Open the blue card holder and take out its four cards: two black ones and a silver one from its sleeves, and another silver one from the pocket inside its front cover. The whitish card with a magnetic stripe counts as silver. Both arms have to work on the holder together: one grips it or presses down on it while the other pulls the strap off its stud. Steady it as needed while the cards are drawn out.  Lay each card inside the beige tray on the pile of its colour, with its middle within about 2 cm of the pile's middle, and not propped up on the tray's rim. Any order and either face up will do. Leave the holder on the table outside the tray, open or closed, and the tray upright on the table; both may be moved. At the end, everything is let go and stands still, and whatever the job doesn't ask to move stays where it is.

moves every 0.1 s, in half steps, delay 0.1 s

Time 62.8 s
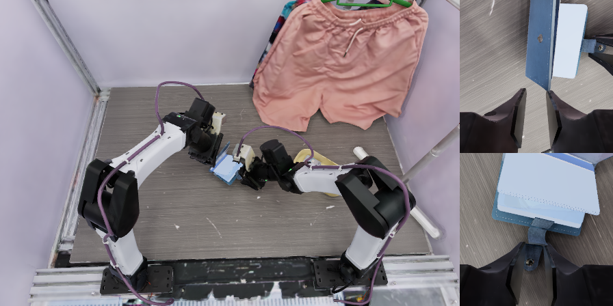C560 R507721351428563530538499593024 L482702357527593525590484460024

R508514493 L498508499
R508514493 L494516495
R508514493 L488524489
R506514495 L486532482
R506514495 L483536480
R506514495 L481538479
R505512496 L483532485
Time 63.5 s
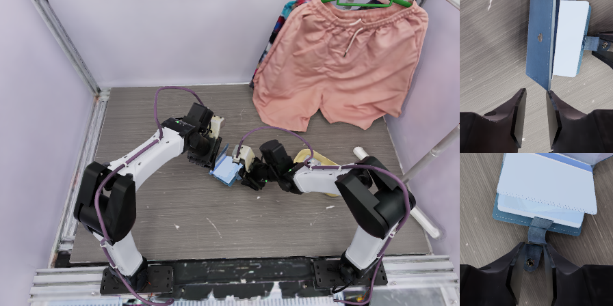C560 R507721351429564529536498593024 L481705355528592526590484459024

R507512498 L482524487
R506510499497504498490 L481520486
R507510500 L477520483
R507510500497504498490 L474522478
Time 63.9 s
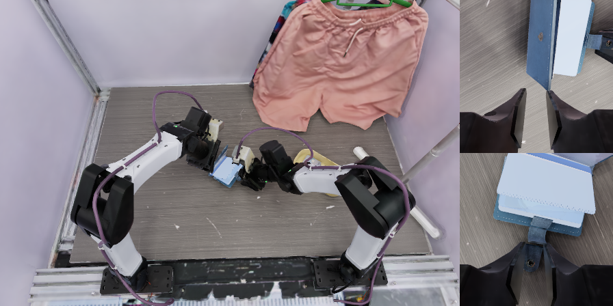C560 R507721350429564529536498593024 L481706354529592527590484459024

R506510499 L472524474495500504500
R506510499 L471526469494500505500
R507508500 L472524470492502504500
R506508502 L477520471492502504500
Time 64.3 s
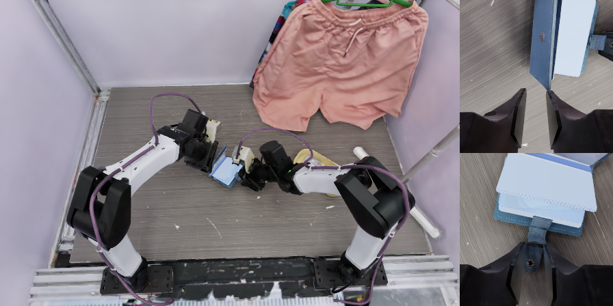C560 R507722350429564529536498593024 L479707354530591530590484459024

R506506502 L478518472491502506500
R506506502 L481518471491500506500
R506506502 L481516471489500505500
R504506501 L481516471489500505500
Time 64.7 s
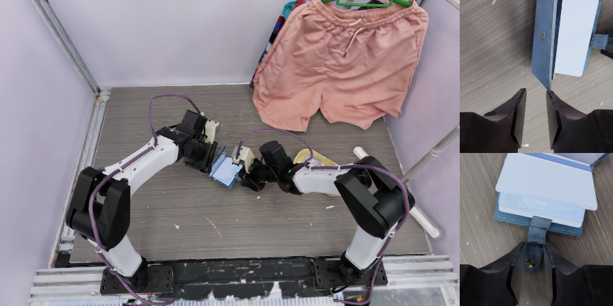C560 R507722350429564529536498593023 L479708354530591530590484459024

R504504501 L485514474492500504500
R504502501 L488508479493502502500
R503500502 L492504484494502501500
R504498505 L496498492
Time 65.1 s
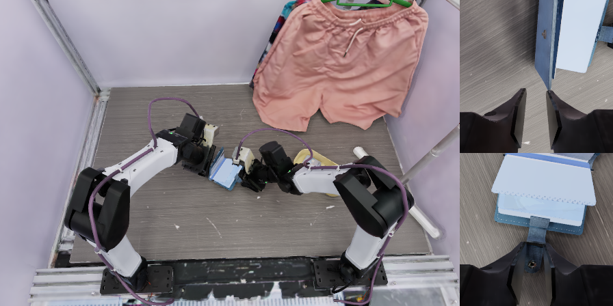C560 R508723350429565528536499593023 L477710351528592528590485459024

R504498505 L496498492
R502498504 L499498492
R502498504 L500498493
R502498504 L500498493
